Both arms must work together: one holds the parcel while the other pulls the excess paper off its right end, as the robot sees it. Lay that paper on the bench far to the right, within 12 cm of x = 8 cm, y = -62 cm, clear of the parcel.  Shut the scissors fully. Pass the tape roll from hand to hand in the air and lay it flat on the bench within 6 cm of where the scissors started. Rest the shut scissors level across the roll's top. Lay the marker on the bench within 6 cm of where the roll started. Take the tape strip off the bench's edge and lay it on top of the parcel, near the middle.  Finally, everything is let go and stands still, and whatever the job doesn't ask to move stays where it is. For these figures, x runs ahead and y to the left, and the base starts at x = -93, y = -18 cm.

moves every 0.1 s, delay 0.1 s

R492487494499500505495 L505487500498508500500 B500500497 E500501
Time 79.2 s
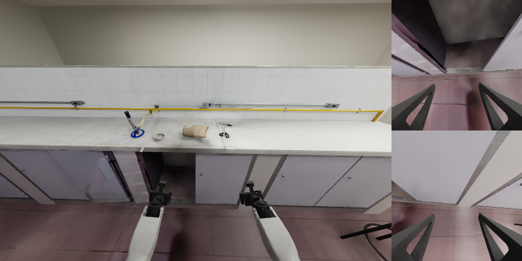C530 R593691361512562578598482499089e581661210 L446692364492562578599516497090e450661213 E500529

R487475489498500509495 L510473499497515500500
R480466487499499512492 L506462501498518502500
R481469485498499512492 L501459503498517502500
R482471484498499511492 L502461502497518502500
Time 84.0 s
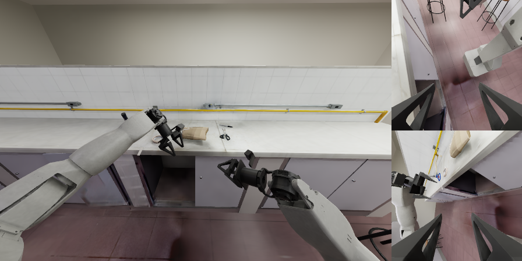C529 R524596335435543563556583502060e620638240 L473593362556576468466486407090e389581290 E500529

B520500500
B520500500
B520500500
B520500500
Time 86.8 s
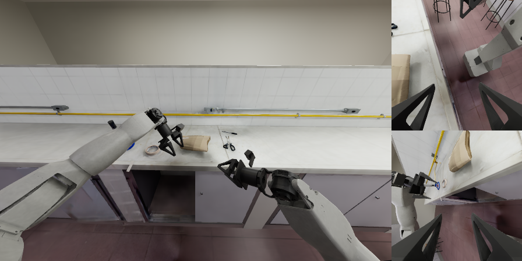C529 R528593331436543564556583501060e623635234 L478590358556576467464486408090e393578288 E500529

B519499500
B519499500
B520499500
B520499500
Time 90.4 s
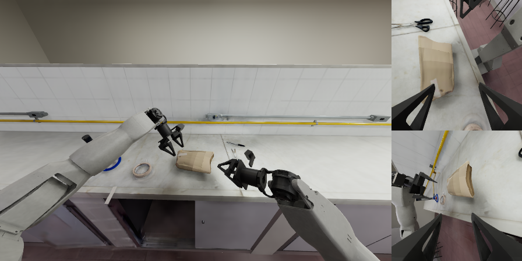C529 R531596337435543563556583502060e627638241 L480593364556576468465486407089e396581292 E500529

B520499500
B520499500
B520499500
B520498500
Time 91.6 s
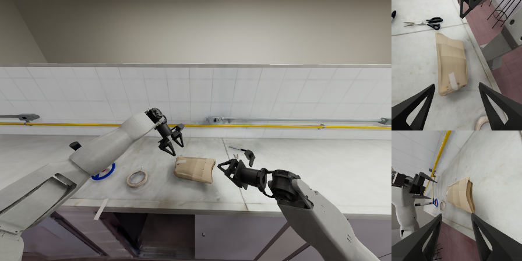C529 R531596336435543563556583502060e627638241 L480593363556576468466486407089e396581291 E500529

B520499500
B520499500
B515499500
B510499500
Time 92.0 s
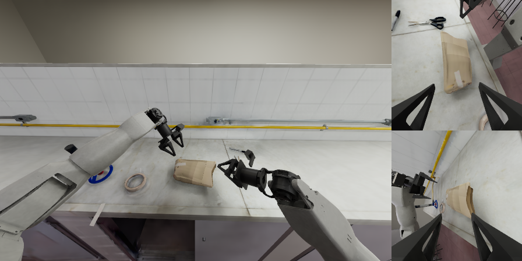C529 R527598333435543563556583502060e623640236 L477595359556576468465486407089e392583287 E500529

B505499500
hold
hold
E500616
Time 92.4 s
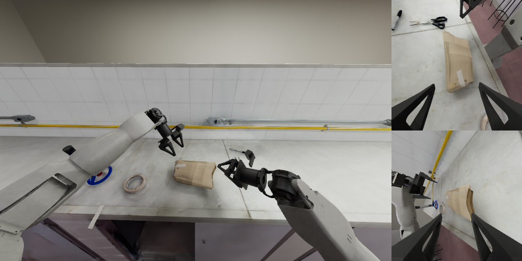C530 R530597334435543563556583502060e626639239 L480595361556576468465486407089e395582290 E500535

E500616
E500570
E500514
hold
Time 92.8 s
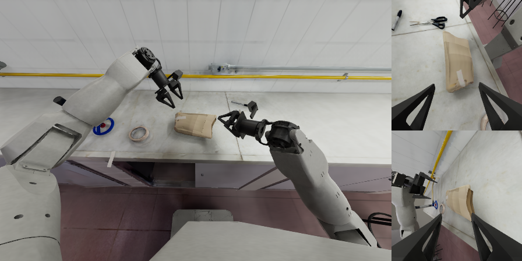C553 R529594330436543564556583501060e624636233 L479591357556576467464486408089e394580287 E500552

hold
R497511506500498500500 L503511496500499500500
R493521511500496500500 L507521493500497499500
R493529515499496500500e514490502 L509528489499496500500
R492529514499496500500e516488504 L508529488499496500500e488497490
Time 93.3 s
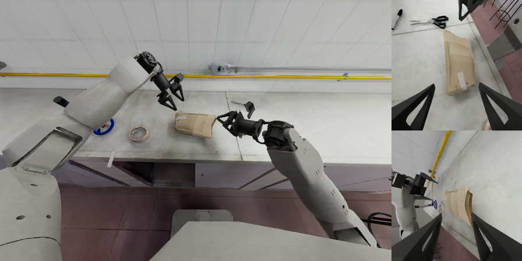C553 R525600333432541561554584504060e624636233 L482598355557576469467487406089e392581285 E500552

R494525517 L506527492e488493491
R492517521501500499500 L500523495501498501500
R480514517e489502517 L499517501
R477513517e488502519 L499525500
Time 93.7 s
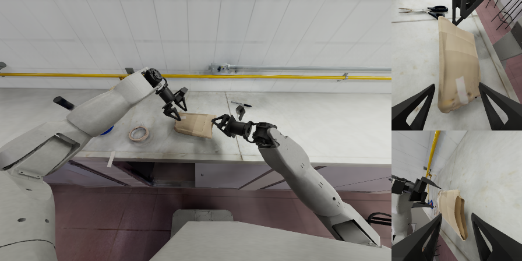C553 R521611339431543558556583505060e625635236 L484608353559576471470487406089e390582282 E500552

R485506516500500500495 L499524499
R491500514501501500495 L499520498e497497499
R494500506501500500492 L499510500500500501495e497493500
R496500502500500501492e500499504 L498507501501499502495
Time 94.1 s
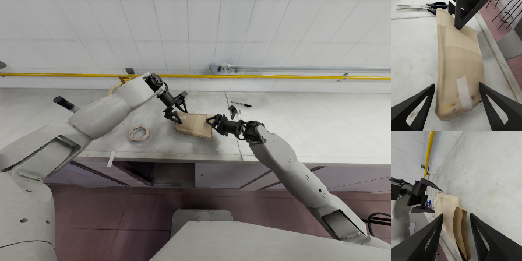C553 R517612344431543559556583505052e622635240 L484613352559575469469486406087e389583281 E500552

R498500501500500501492 L498507502501499502492
R499500501500500500492 L498507503501499501492
R501500501500501499492 L499507503501499501492
R501500501500501500492 L499507503501499501495
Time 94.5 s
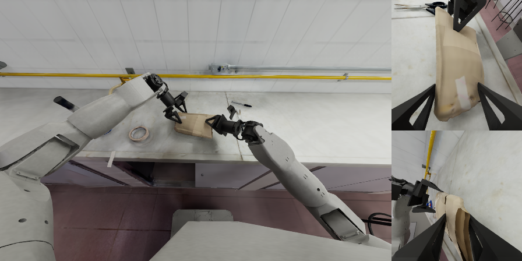C553 R517613344431543559556583505039e622635241 L484613352559575469469486406083e389582281 E500552

R500499500500500500492 L499507503501499501495
R500500500500500500492 L498507503501499501506
R500499500500500500492 L498506503
R499499500500500500492 L498506503
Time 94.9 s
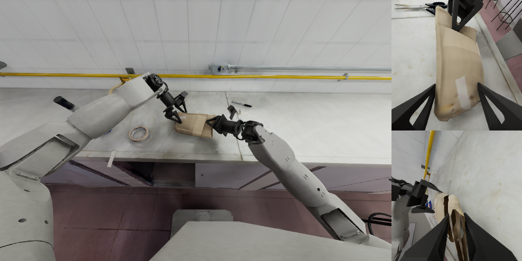C553 R517613344432543559556583505027e622635241 L484613352559575469469486406083e389582281 E500552

R499500500500500500492 L499506503
R500500500500500500492 L499506503
R500500500500500500492 L499506502
R500500500500500500492 L498506503
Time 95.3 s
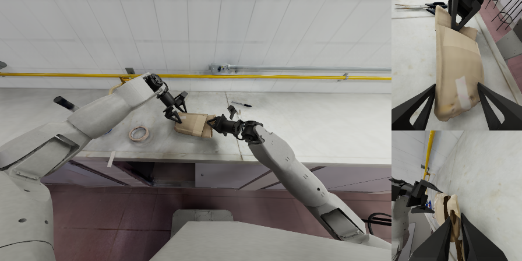C553 R517613344432543559556583505015e622635241 L484613352559574469469486406083e389582281 E500552

R500500500500500500494 L499506503
R499500500500500500495 L499506502
R499500500500500500495 L499506502
R499499500500500501495 L499506503
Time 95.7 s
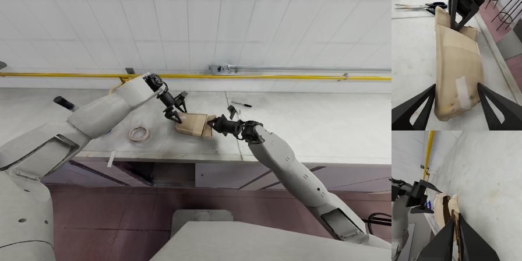C553 R517613345432544559557582504005e622635241 L484613352559574469469486406083e389582281 E500552

R499498500500500501495 L499506502
L499506502
L499506502
R499499500500500501506 L499506502
R504498498 L499506502
R509497496 L499506502
